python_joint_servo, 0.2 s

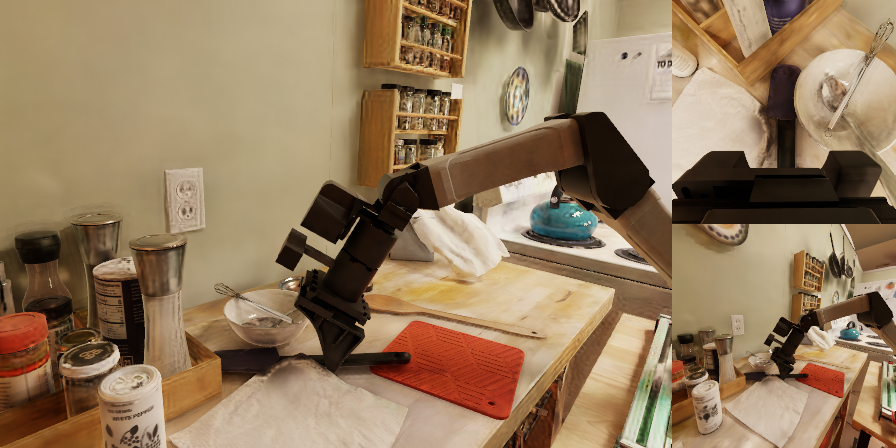R joints 43 141 121 -41 -1 0, 404 380 20, 34 34 -88, 69 -72 -1, 38. Camera 59 759 336, 66 -71 -23, -73 -68 3
arm.servo_j([0.751, 2.458, 2.112, -0.722, -0.011, -0.005])
arm.gripper.move(0.038)

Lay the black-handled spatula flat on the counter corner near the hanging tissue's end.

arm.servo_j([0.751, 2.458, 2.113, -0.722, -0.011, -0.005])
arm.gripper.move(0.039)
